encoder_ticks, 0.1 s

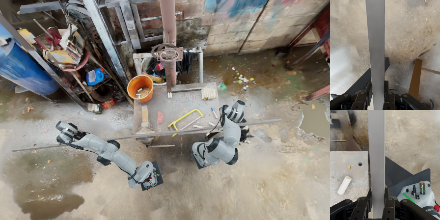R joints -25 -18 -32 -145 -14 105 58, 140 -584 202, -31 28 -91, -90 22 37, 22. L joints 28 54 24 -48 -10 72 -33, 473 739 207, -43 -21 -88, 90 -23 -38, 23. Camera 4 -6 1889, 29 -5 -96, -34 -94 -6
1763,1846,1678,393,1888,3241,2708,22,2369,2662,2316,1497,1940,2866,1674,23

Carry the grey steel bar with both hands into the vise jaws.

1765,1872,1673,388,1899,3267,2709,0,2369,2676,2311,1503,1931,2874,1664,0
